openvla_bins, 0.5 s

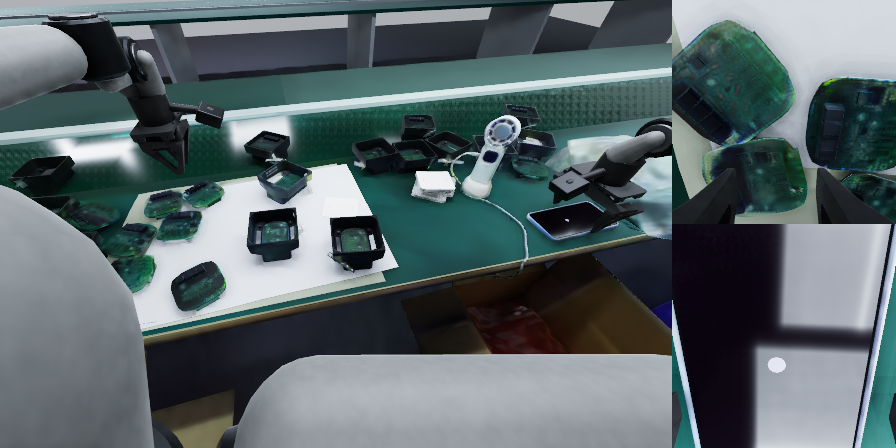R 503 -23 567, 1 70 72, -26 -69 68, 89. L -308 -119 537, 1 70 71, 18 70 -69, 34. Base. Camera 418, -1 -70 -72

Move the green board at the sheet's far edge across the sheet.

127 101 105 131 128 127 255 128 128 128 128 128 128 97 128 128 128
